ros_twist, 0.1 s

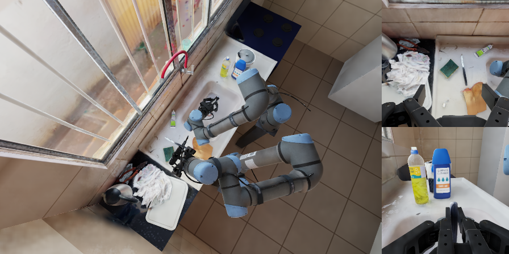R 423 -181 209, -16 -98 -14, -99 16 0, 13. L 377 347 526, 48 0 -88, 3 -100 2, 88. Camera 268 392 1474, 15 -22 -96, -84 -55 0

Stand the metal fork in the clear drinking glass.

right_twist: {linear: {x: 0.001, y: 0.000, z: -0.102}, angular: {x: 0.00, y: 0.00, z: 0.00}}
right_gripper: {position: 0.000}
left_twist: {linear: {x: 0.000, y: 0.000, z: 0.000}, angular: {x: 0.00, y: 0.00, z: 0.00}}
left_gripper: {position: 0.088}
